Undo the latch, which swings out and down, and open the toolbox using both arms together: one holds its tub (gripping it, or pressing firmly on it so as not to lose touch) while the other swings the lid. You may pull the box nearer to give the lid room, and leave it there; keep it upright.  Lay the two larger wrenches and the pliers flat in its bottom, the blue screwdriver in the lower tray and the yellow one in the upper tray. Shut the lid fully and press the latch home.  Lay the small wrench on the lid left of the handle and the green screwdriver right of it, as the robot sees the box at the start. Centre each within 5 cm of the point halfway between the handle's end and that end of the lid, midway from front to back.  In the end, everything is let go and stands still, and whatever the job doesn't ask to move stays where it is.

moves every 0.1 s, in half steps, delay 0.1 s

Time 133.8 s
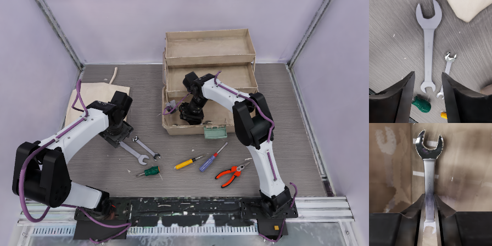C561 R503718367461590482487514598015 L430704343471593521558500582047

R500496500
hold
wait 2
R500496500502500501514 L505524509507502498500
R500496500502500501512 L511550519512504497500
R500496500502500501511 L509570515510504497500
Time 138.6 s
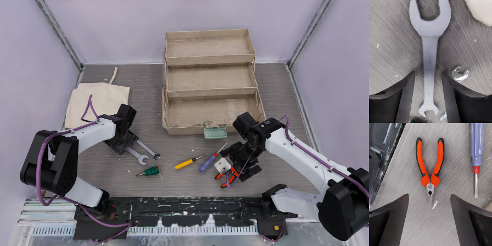C561 R545703313469593480446500584072 L430721343471593522558499581047

L504512495499502502460
L504512495499502502460
L505512496500502500465
L505512491497502500482
L503512492497502500482
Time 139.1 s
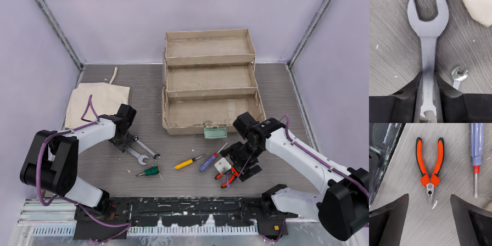C561 R546703313469593480446500584072 L430721343471593523559499581019

L503512492497502500482
L503512492
L503512492
L505512491
L503512492
L500482477490502503490
L497450462484502505490
L503420470488514506490
L513392487495528506490
L542372525514560511490
L560368549525588517490
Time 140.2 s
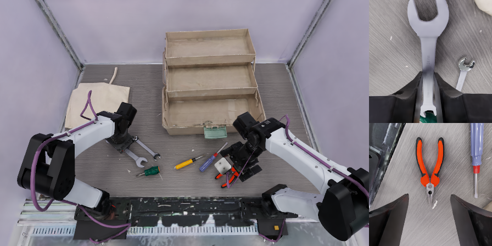C561 R546703313469593480447500584072 L431714340470593519563504577019

L574378548529606525490
L577384545529610531490
L581388543529610535490
L588384546531610535490
L598384546531610535490
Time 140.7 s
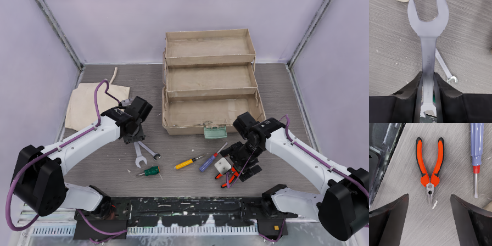C561 R546703313469593480447500584072 L447699345481588544596508526019

L604386543530608536490
L611392540525608540490
L619400539520608543490
L631420541511608544490
L636434537504608546490
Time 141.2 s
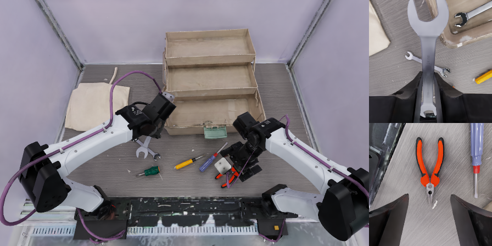C561 R546703313469593480447500584072 L468686349500581558588528462019

L648450544496610540490
L659464550489614534490
L655478562487604523490
L646488570489594511490
L618496569492578501490
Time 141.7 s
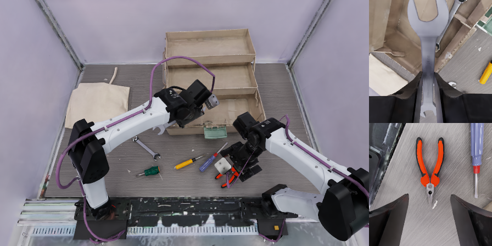C561 R546703313469593480447500584072 L496684360514586549542539418019

L596498572495564494490
L569498571499548489490
L554498570504536485490
L545502560508526483490
L542506553512518481490
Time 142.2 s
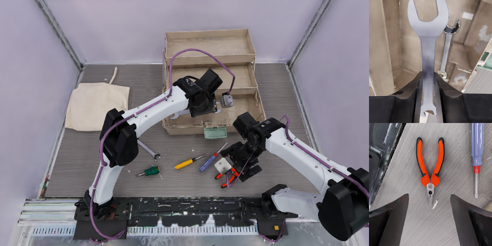C561 R546703313469593480447500584072 L509693372525590537515534407019

L543510549513512480490
L538520545515508481490
L531536539512506484490
L526548535511504486490
L527546534509504485490
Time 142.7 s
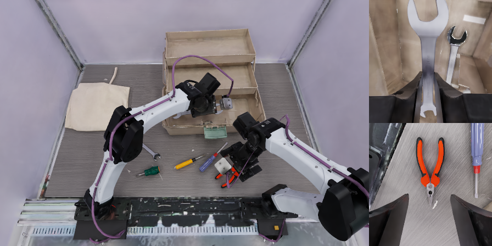C561 R546703313469593480447500584072 L512703377528589537512535407019

L527540536509504485490
L527524534509504485490
L525514530509504485490
L525508527509504485490
L526504525509506485490
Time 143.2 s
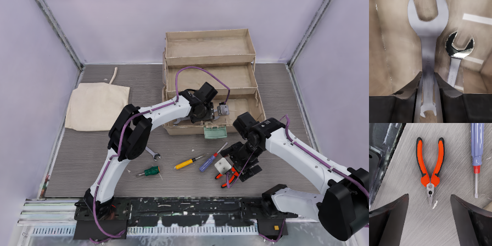C561 R546703313469593480447500584072 L511717378527589536512534407019

L524496524507506488490
L518494516505504491490
L514492511503504492490
L513490510502504494490
L513490510502504494490
